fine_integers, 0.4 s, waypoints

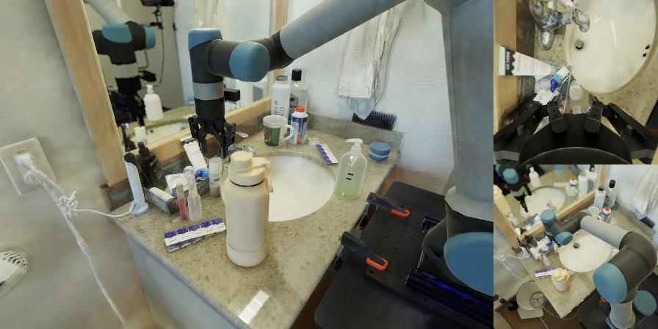R 601 120 149, 0 0 -100, -99 -17 0, 58. Camera 121 582 499, 53 -67 -51, -79 -62 0
60147,11989,14936,24016,-20195,16,5838

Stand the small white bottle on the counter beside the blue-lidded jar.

60086,11914,10645,24012,-20196,-5,5828
